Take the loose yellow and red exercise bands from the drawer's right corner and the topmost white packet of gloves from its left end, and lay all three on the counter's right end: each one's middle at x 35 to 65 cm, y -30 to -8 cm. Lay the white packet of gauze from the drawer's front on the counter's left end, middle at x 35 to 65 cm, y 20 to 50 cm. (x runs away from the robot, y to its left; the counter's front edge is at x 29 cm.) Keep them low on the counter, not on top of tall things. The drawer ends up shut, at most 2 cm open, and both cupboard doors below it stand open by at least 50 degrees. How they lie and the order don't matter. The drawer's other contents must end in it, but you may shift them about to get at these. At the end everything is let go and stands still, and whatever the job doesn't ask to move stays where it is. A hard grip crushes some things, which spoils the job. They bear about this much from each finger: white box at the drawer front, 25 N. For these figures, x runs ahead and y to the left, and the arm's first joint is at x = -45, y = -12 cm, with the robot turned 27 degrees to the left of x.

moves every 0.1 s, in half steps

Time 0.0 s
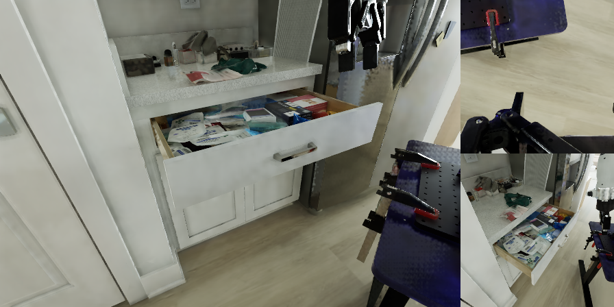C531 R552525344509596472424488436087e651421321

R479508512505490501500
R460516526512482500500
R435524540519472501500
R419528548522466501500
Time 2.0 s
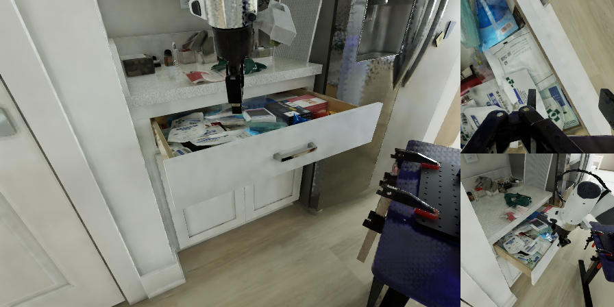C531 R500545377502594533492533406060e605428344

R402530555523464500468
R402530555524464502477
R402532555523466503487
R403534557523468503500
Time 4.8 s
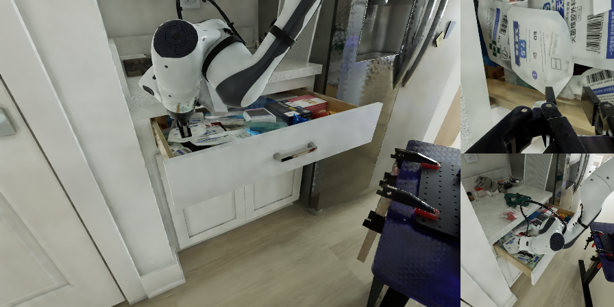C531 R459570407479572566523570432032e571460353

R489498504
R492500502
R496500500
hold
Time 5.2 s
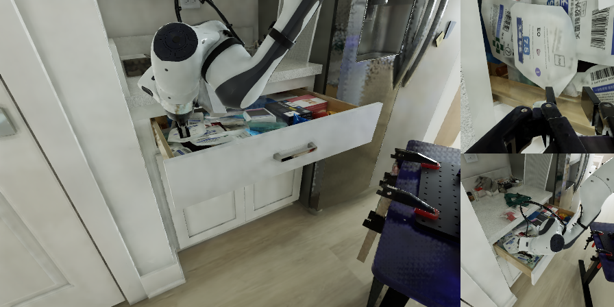C531 R457570407478571567523571433032e571461352

hold
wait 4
R499524505
R494548510
R489574516
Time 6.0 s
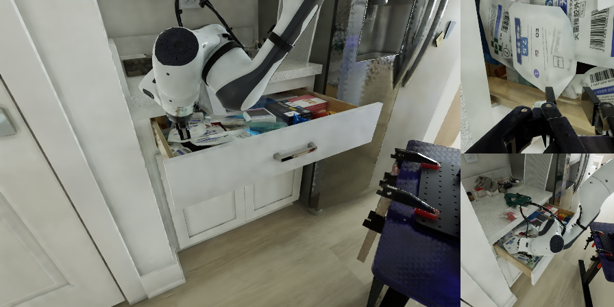C531 R458573408478570567523571433032e570463352

R484590521
R481582523
R479568524
R475542529
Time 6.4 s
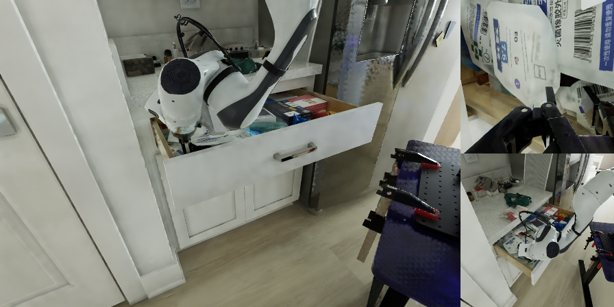C531 R457585411478571567523571433032e566472354

R473520537
R473506541
R476500546
R477502548
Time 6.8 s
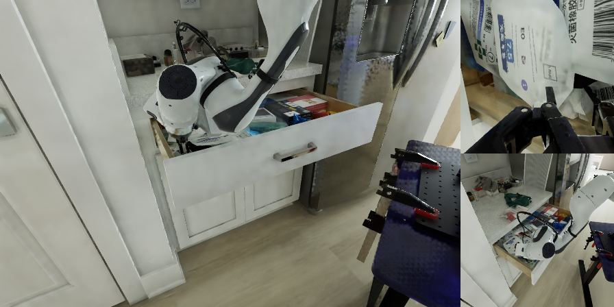C531 R453586416477569569521572434032e565477355

R480504549
R484502540502498499493
R487496529505498501493
R491490517513498502486
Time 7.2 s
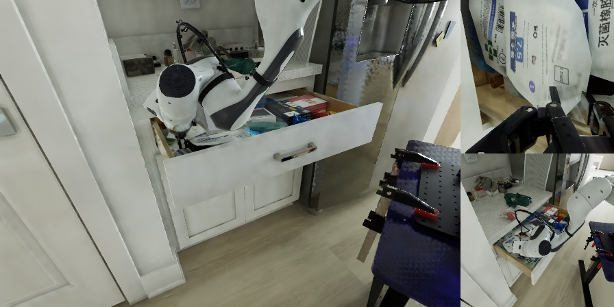C531 R451585422476567570521574436023e564480357

R492480510519498505492
R493476504523500507486
R497474502523502507492
R504482502516504504486
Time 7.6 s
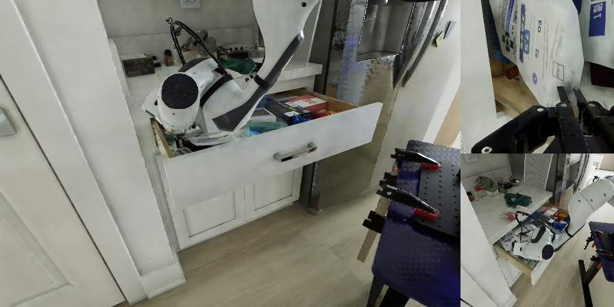C531 R449582422472559576519581444008e563480354

R510490506510504501491
R514494508506506499492
R516496511506506499494
R517496509503506498495
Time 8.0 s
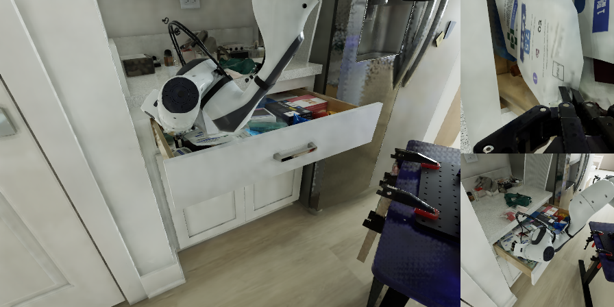C531 R448581422471557577518582446005e563480352

R516498507503506498495
R514498504503504498495
R512500500
R509500499
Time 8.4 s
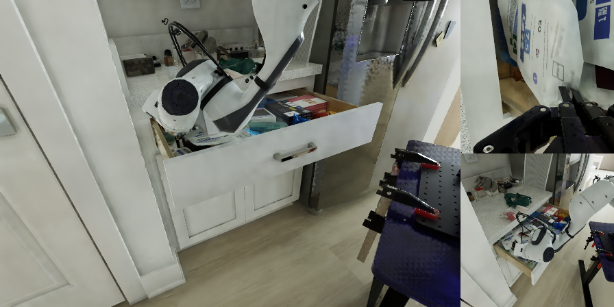C531 R450581423473556578518583447005e563480352

R506498499
R514486485
R526474469
R537460453
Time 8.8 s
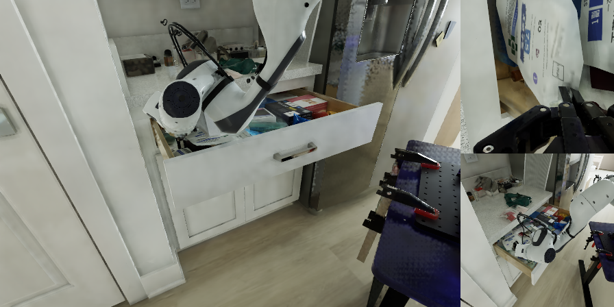C531 R451581421473555579518583447005e563478351

R549448441
R555436440
R561430441
R567414449
